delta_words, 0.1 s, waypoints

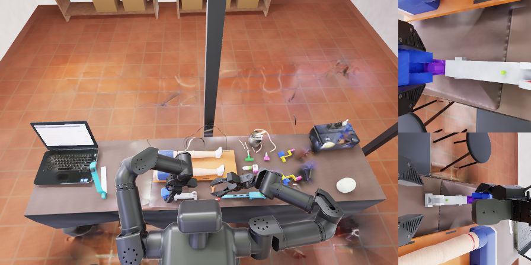R 76 1203 380, -76 65 -4, -5 0 100, 46. L -193 1271 368, -44 90 -5, 9 -1 -100, 52. Camera 1339, 0 84 54, 100 0 0

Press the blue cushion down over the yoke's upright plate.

R right 0 tipaway 0 open 1 L down 10 tipaway 0 close 11
